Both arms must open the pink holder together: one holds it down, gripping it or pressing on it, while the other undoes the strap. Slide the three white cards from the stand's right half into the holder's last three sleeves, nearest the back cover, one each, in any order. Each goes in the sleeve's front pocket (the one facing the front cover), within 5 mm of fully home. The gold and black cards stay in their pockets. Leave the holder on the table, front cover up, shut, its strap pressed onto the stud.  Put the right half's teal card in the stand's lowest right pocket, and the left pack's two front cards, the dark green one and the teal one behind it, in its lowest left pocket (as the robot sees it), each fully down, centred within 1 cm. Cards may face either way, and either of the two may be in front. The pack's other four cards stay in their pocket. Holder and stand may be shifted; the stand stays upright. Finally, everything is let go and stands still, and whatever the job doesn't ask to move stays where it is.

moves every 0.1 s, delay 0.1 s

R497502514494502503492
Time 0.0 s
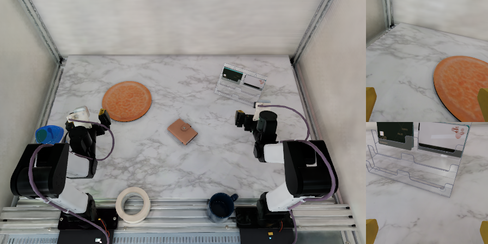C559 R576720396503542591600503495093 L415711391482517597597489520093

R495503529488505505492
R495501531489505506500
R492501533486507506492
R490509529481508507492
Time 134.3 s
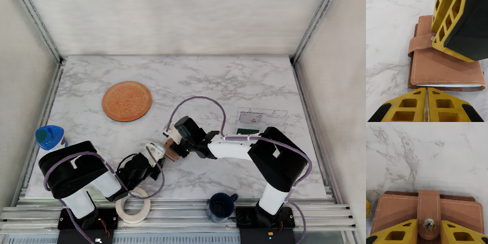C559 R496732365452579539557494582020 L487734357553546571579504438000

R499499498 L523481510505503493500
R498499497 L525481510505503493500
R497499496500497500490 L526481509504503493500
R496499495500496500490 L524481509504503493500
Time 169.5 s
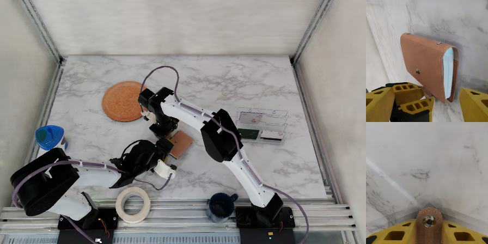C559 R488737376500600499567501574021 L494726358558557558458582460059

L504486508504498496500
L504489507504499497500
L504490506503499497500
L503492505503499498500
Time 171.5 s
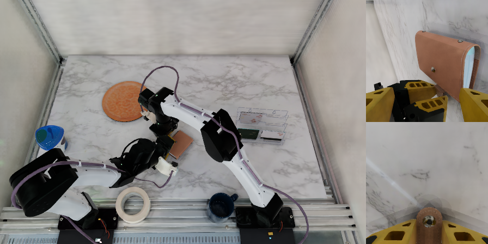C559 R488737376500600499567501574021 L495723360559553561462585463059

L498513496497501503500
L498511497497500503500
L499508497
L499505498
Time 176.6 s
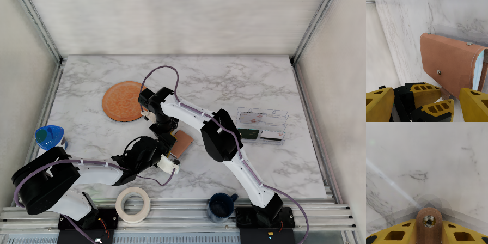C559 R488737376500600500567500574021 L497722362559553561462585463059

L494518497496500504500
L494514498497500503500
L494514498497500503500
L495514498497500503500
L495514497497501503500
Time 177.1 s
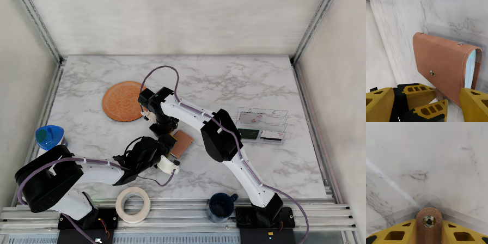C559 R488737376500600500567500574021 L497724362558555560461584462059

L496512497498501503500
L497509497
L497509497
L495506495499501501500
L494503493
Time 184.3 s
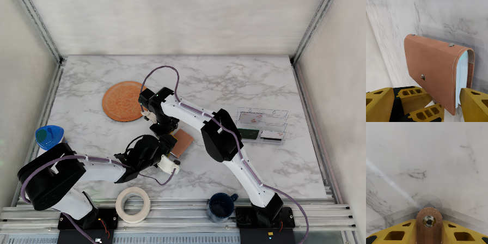C559 R488737376501600500567500574021 L497726362558557558458582461059

L501488503504499496500
L500487501504499496500
L501484501505499495500
L501485500505499495500
L501489500504499496500
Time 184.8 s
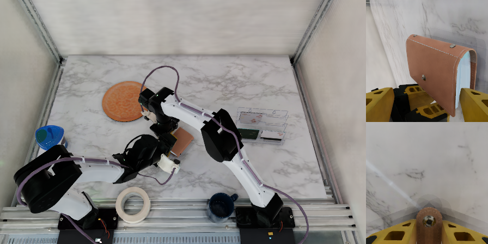C559 R489737376501600500567499574021 L497723362560555559460584462059

L501492500503499497500
L501494500503499497500
L501495500502499498500
L501496500502499498500
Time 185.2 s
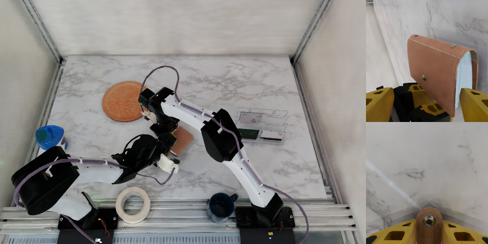C559 R489737376501600500567499574021 L497722362560554559461584463059

L501496500502499498500
L501496500502499498500
L501496500502499498500
L504494498503499497500
L508492495503499497500
L511490493504498496500
L513488492503498495500
R498499502 L514489492503498495500
R498500503 L513488494502498495500
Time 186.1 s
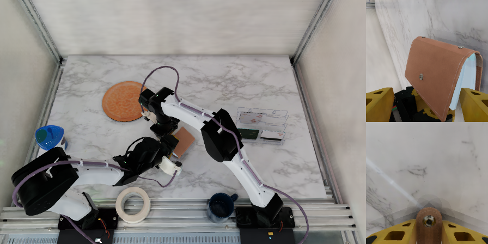C559 R489737376501600499567500574021 L499721359560553560460585465059

R499500503 L512489496502497495500
R499500504 L510490498502497495500
R499500503 L510491498501498495500
R499500503 L511492497501498495500
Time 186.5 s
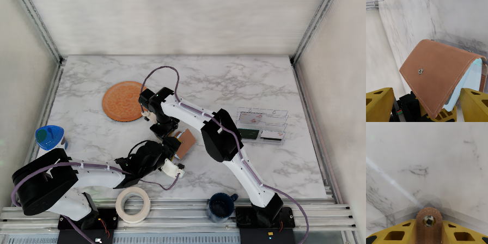C559 R489737375501600499567500574021 L501720357561551561462586466059

R499500503 L512492497501498496500
R499500503 L513493496501498496500
R498500503 L511494498500498496500
R499500503 L508495500500498496500
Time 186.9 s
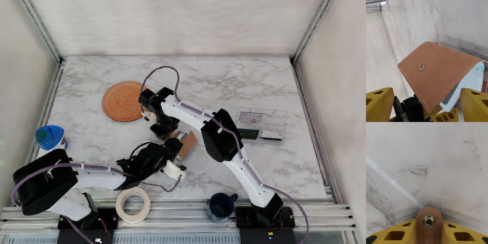C559 R489737375501600499567500574021 L503719356561550561463587467059

R499499503 L506497502500498497500
R499500503 L506497502500498497500
R499500503 L506497502500498497500
R499500503 L506497502500498497500
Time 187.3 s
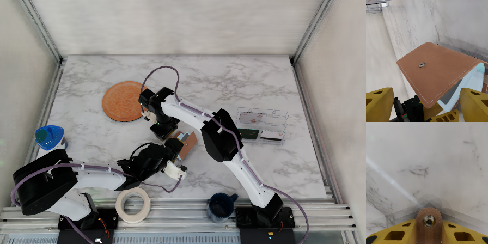C559 R489737376501600499567500574021 L503718356561550561463587467059

R499500503 L506497502500498497500
R499500503 L505497502
R499500502 L504496503
R499500502 L503495503
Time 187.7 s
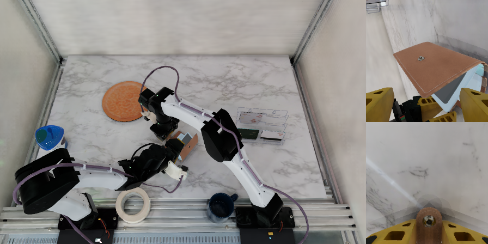C559 R488737376501600499567500574021 L504719355561550562464587465059

L503495502
L503495502
L503495502
L502496502
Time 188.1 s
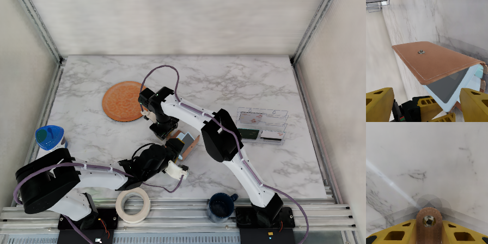C559 R488737377500600500567499574021 L504719356561550562465587465059

R500501499 L502496501
R500502498 L502496501
R501502498 L502496501
R501502498 L502496501
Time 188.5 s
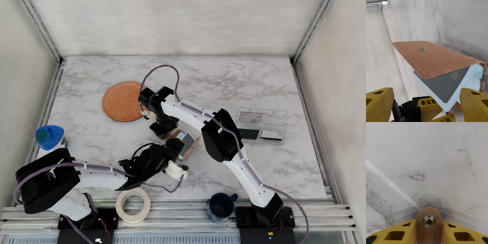C559 R488737377500600501567499574021 L504719356561549562465587465059

R501503498 L502496501
R501502498 L502497501
R501502498 L504500500501501500500
R501502498 L505503499500501501500
R501502498 L507505497
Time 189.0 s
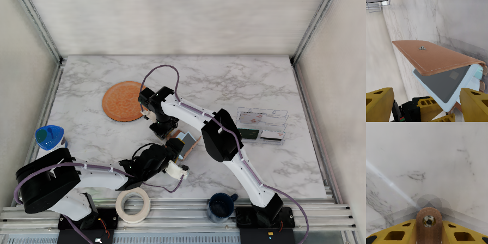C559 R488737377500600501567499574021 L505719356561550562465587465059

R501502498 L507505497500500501500
R501502497 L509503495
R501502497 L510501494
R501502497 L511500493
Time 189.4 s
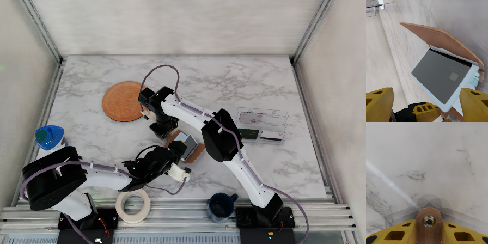C559 R488737377500600501567499574021 L507721354560551561463586465059

R501502497 L511501494
R501502497 L506502497
R503502499 L501510495498499504500
R505502502 L492528489495500510500
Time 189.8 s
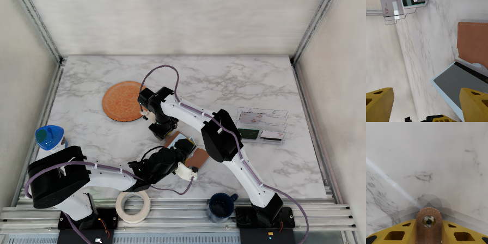C559 R487737376499600499568502574021 L514714354564542564472591469059

R506502502 L491536486494501513500
R506502502 L490539486494501514500
R506502502 L490538487494500514500
R505502502 L491537487494500513500
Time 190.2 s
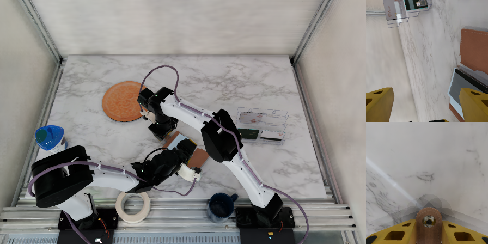C559 R487737376498600499568502574021 L516715353564542564472591469059

R505502502 L489535489494501513500
R505502502 L486534490494501513500
R505502502 L484532491495501513500
R504502501 L484531491495501513500
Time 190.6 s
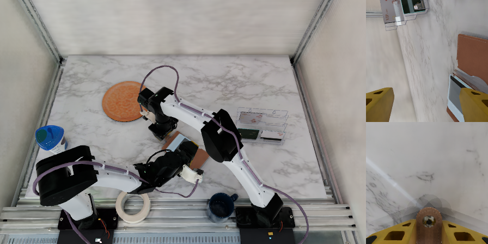C559 R487737376498600499568502574021 L517716352564543564472590468059

R504502501 L484532491495501513500
R503502500 L484532491495501513500
R503502500 L484531491495501512500
R502502499 L484530491495501512500
R502502499 L484529492495501511500
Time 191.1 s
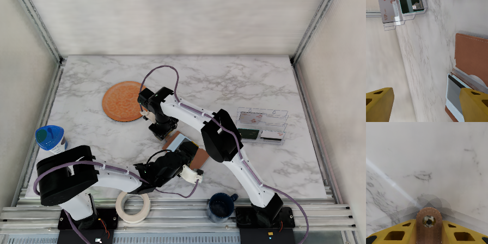C559 R487737376499600500568501574021 L517717352563544564470590468059

R501502499 L486525493496501510500
R501502499 L491517495497500507500
R501502499 L495509497498500505500
L498504498
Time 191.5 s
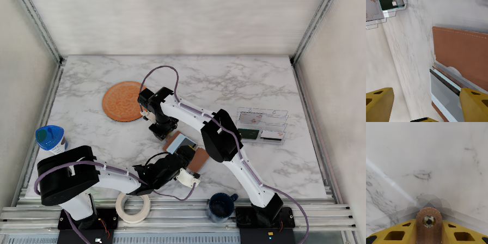C559 R487737376500600500567500574021 L514723350560551562463586465059

hold
L501498501
L502497501
L502496502
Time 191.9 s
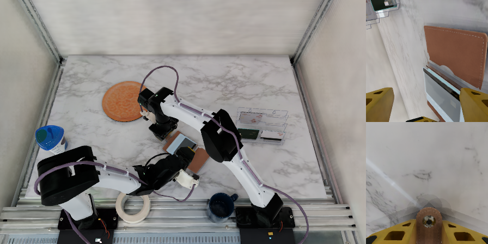C559 R488737376500600500567500574021 L513724350559553561461585464059

L502496502
L502496502
L502497501
L502496501
L502497501
L502497501
L502497501
L502497501
L502497501
R500500499499500500516 L502497501
R500500499499500500516 L502497501
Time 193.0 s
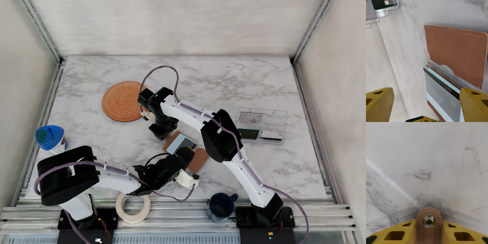C559 R488737376500600499567500574023 L513724350558553562461585464059

R500500500500501500511 L502497501
R499499501 L501498501
R499499502
R498499501
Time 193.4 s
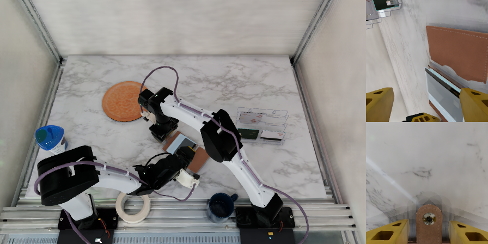C559 R488737375501600499567500574035 L513724350559553562461585464059

R498499501
R498499501
R498499501
R498499501
R498499501
R498499501
R498499501
R498499501
R497486501501499502500 L497488496
R496474501502497503500 L493477492
R498464501503496503500 L491476494495496494500
R499456503505495504500 L490481497490491490500
R510460503509495502481 L489495501485488488500
R520462504513496501481 L488502503483486488500
